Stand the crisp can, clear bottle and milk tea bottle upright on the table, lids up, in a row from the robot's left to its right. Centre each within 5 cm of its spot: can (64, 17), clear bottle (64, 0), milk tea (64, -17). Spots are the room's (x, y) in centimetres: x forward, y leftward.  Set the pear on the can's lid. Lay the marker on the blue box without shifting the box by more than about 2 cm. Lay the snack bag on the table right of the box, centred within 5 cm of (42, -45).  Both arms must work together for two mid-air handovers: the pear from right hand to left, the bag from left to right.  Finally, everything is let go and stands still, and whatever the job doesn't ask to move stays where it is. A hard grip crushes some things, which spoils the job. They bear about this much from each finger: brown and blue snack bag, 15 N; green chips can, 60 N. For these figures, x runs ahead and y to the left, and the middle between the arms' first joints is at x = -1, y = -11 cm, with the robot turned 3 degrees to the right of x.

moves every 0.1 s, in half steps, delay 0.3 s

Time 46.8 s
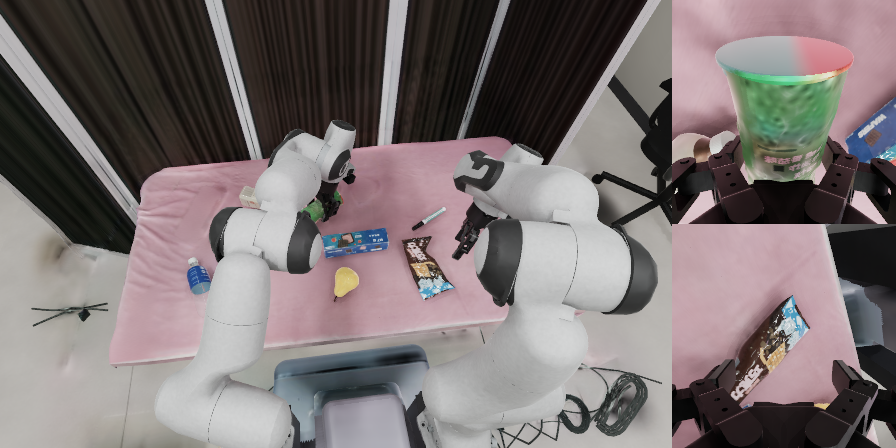C556 R581750391466590473469463413085e575625312 L481771441472593478565502424066e465665350

R490496497501444488500 L501478478492504499490
R492496497502444486500 L501488478490504499490
R494496499505444489500 L501490478492504499490
R496496500507444491500 L502488480492504499490
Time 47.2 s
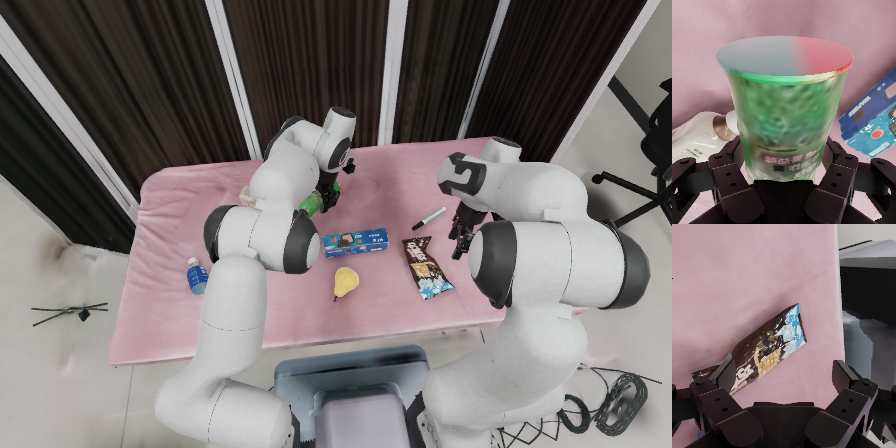C556 R579750391479592468490465407085e573625313 L481761442471593479566503425066e465660347

R496496502510444497500 L502486484494504499490
R496496498512444501500 L501488488
R494496495511444505500 L501490494
R495496489513444506500 L500494496
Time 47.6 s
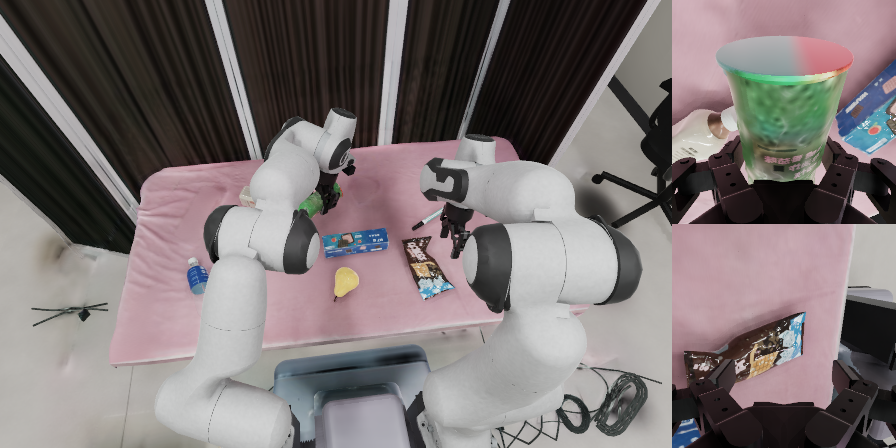C556 R576750392495594467517468407085e571625313 L481761440471593477565501424066e465660347

R493494487513444506500
R492494485515444506500
R492494485515444506500
R492494483515444506500
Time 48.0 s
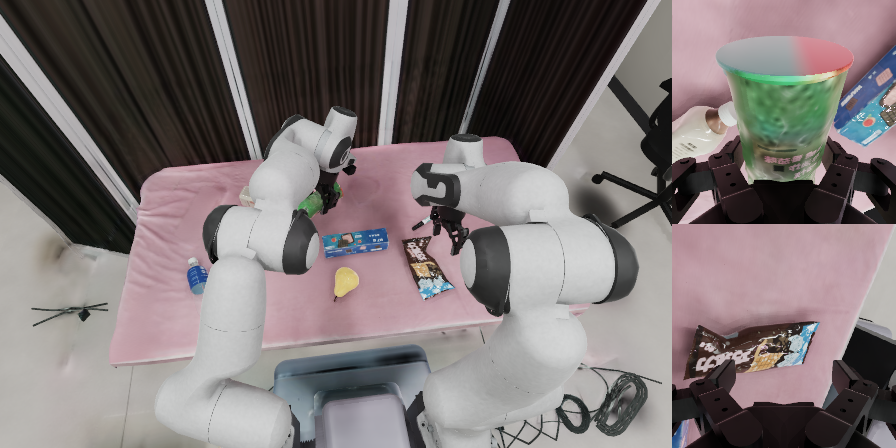C556 R574750395501596472542474413085e570624312 L481759439471593476564501423066e465659347

R492494483515442506500
R492494483515442506500
R490496483515442506500
R490496483513444506500
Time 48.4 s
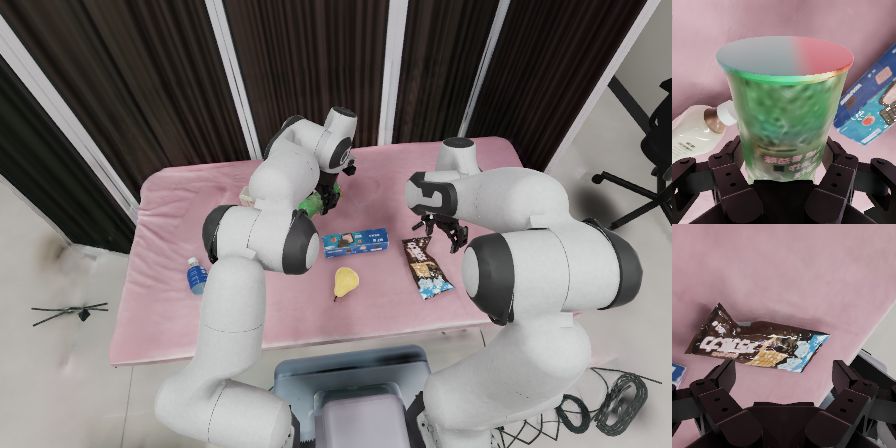C556 R572751396504598480565482426085e570624309 L481760438471592476564500423066e465659347

R492498483513444506500
R492498485513444506500 L500502504
R492498485515444506500 L500502504
R492500485515442506500 L500502504
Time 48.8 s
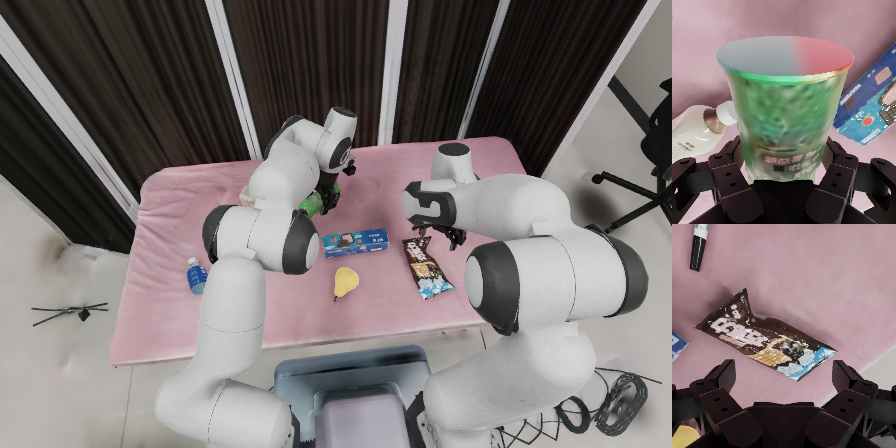C556 R569751397505599488583489445085e570623306 L481760438471593476564500423066e465659347

R492500485515442506500 L500502504
R492500485515444506500 L500502504
R492502485515444506500 L500502504
R492504485513444506500 L500502504
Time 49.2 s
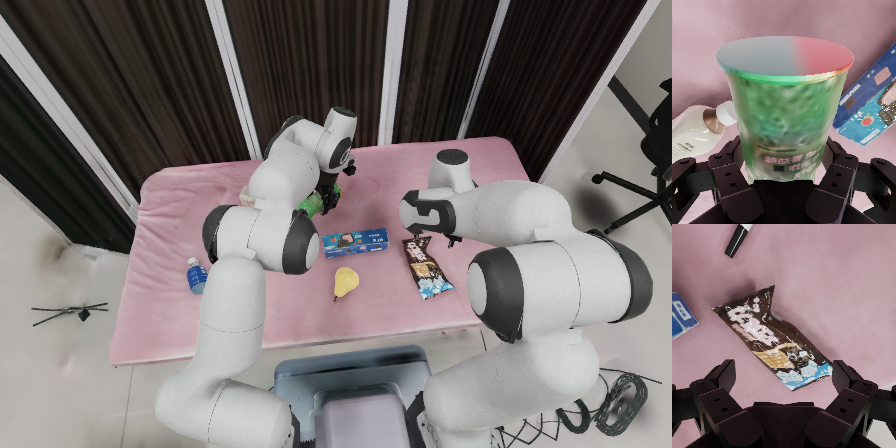C556 R567752398504600496595495470085e570622304 L481760438471593476564500423066e465659347

R494506483513444508500 L500502504
R494508483513446508500 L502502504
R496510483515446510500 L502502504
R496510483515446508500 L502502504
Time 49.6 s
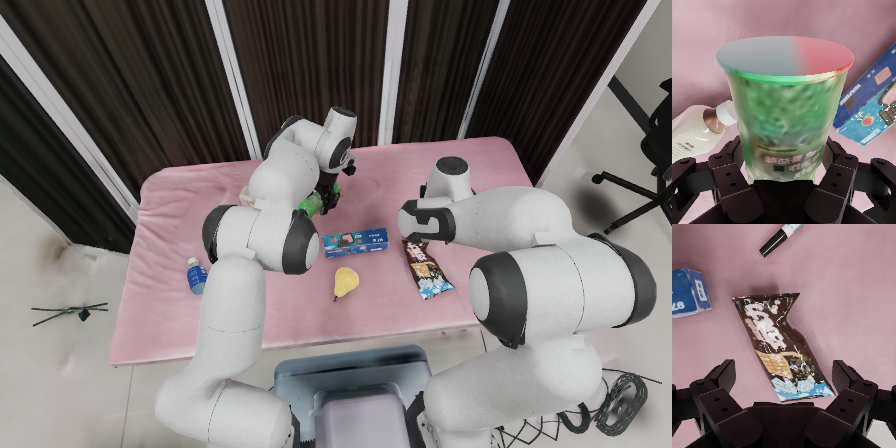C556 R565753399502600503600498494085e570622302 L481760438471593476564500423066e465659347

R498512482511460507500 L502502504
R500512482506476505500
R502514484504488502500
R502516486502494502500
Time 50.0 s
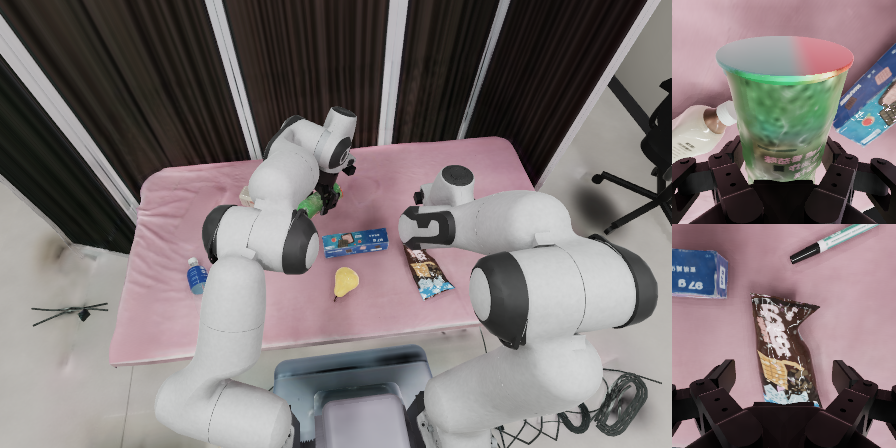C556 R564755400497600510598501520085e570622302 L481760438471593476564500423066e465659347

R501520488
R503520488
R503516488
R505510489
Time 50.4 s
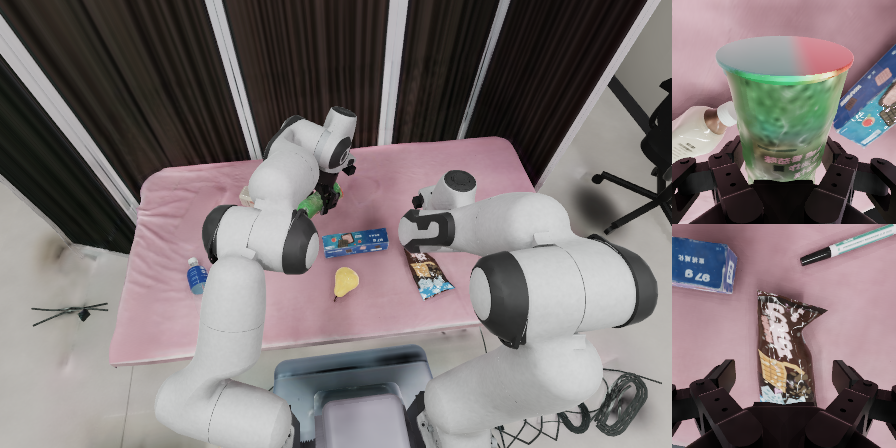C556 R563757399496599511596501527085e570622303 L481760439471593476564500423066e465659347

R505506489
R505504491
R505504491
R503502490
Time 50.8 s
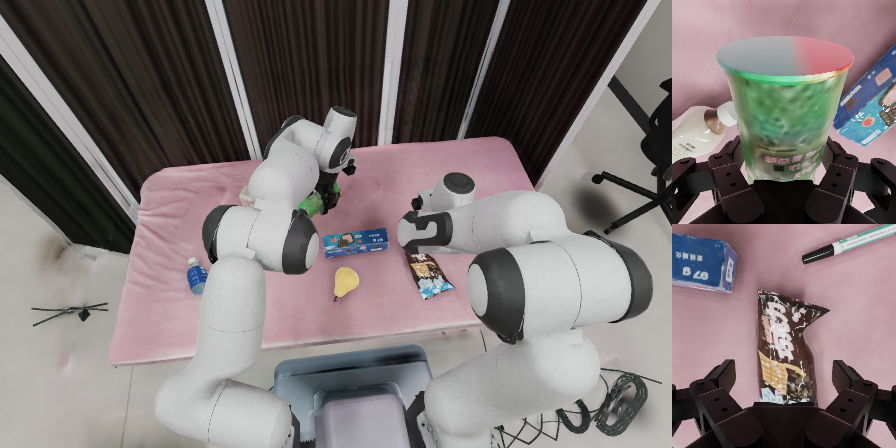C556 R563758399496599511596501527085e570622304 L481760439471593476564500423066e465659347

R503502490
R501500494
R498498496
R498496498
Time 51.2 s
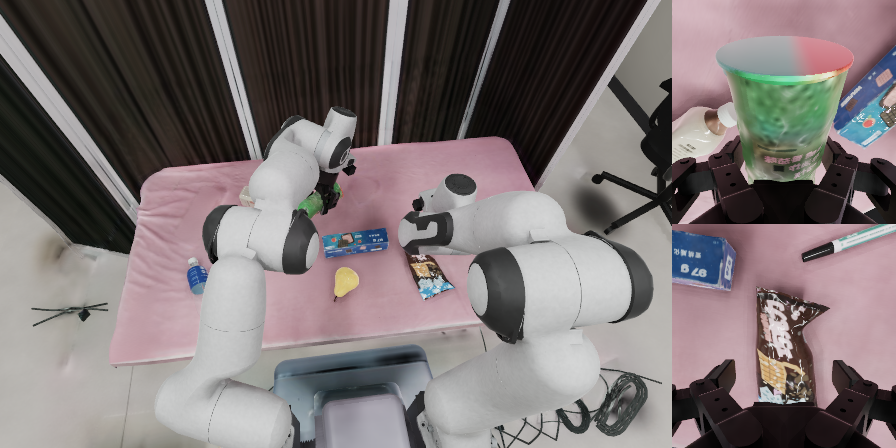C556 R564759399495599511596502527085e570622304 L481760439471593476564500423066e465659347

R498494500
R498494500
R500496498
hold
hold
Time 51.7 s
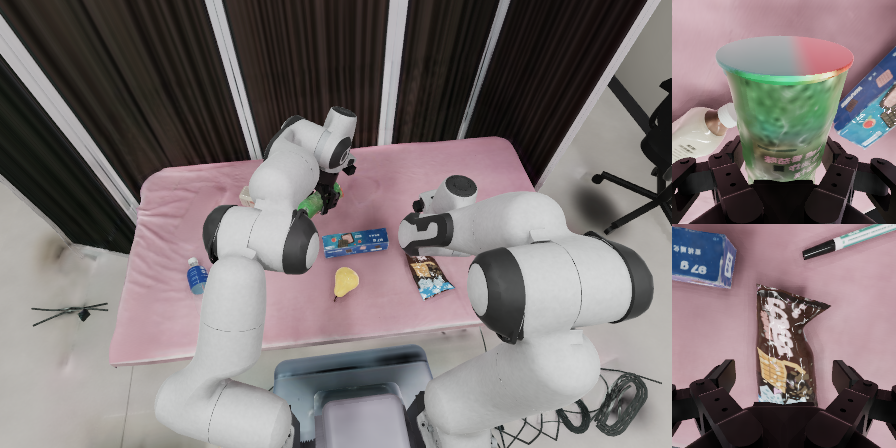C556 R564759398495599511596502528085e570622304 L481760439471593476564500423066e465660347

hold
hold
hold
hold
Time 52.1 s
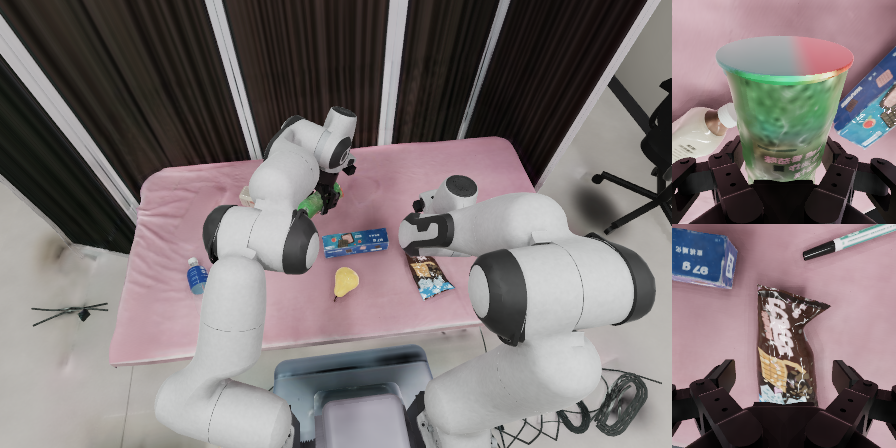C556 R564759398495599511596502528085e570622303 L481760439471593476564500423066e464659347

R497522508 L484486498506502487490
R492542513500498500500 L468476498513506475490
R490572519 L448462496518508462490
R489596525 L431450484521512456490
R491600523 L425442471524512452490
R493596525 L426442461524514452490
R493580527 L433450454526516453490
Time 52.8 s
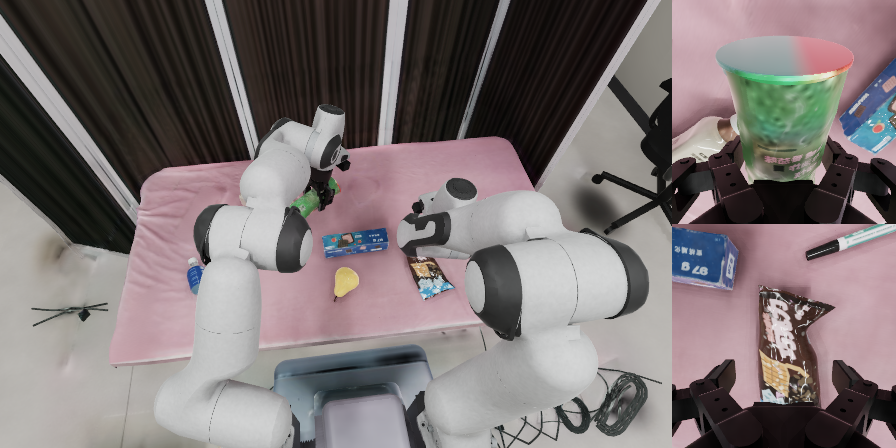C556 R563764398493599512596503527085e569624308 L477758444485598484563497422066e459654344

R495568530 L437458453525516455490
R497560524 L439466455527516455490
R502556518 L438472459527516455490
R507550507 L436476460527516457490
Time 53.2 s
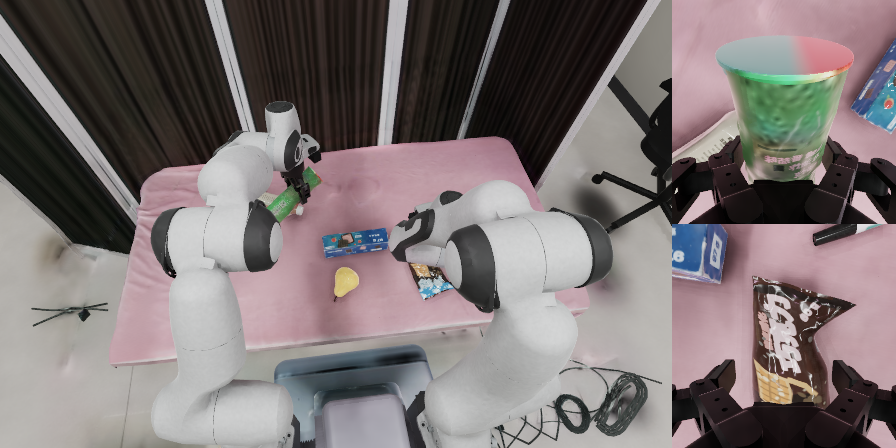C556 R562775399494599511596502528085e565627318 L465751444509600497557492418066e447644337

R510544497 L434480464527514457490
R508532501 L435482468529514457490
R504524502 L437484471529514457490
R498516504 L439484473529514459490
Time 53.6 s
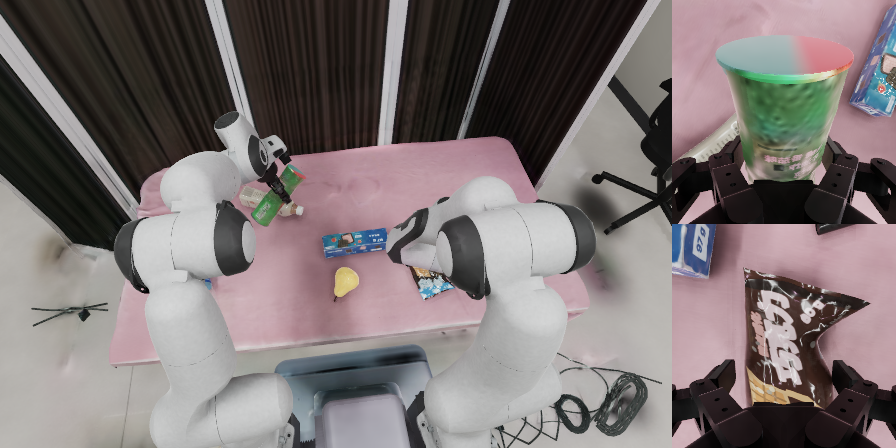C556 R563780398495599511596502528085e564629324 L455748443531595506551489415066e439639331

R495512506 L441484473529514459490
R493512505 L444484476527516457490
R495512506 L448486480525518455490
R497512506 L447490484526518453490
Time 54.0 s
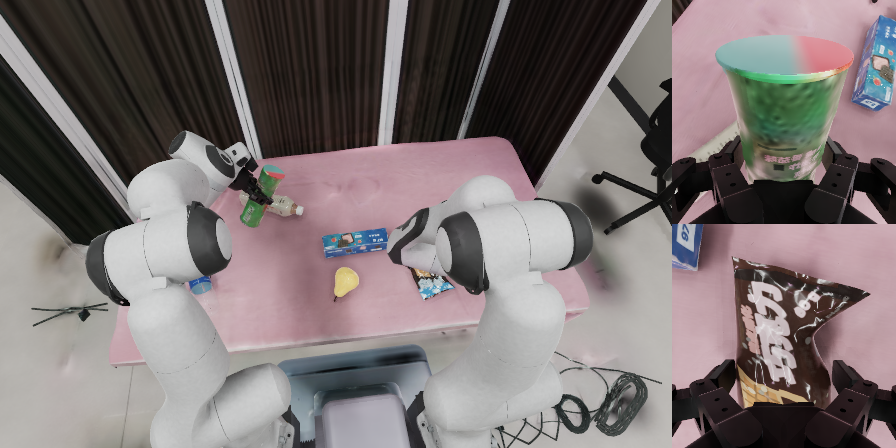C556 R564782398495599511596502528085e564630326 L443747442552584518545491411066e430638328

R499510506 L447492492526518451490
R499506506 L446502500528516449490
R499502508 L447512504528516449490
R499500508 L459532507525514455490
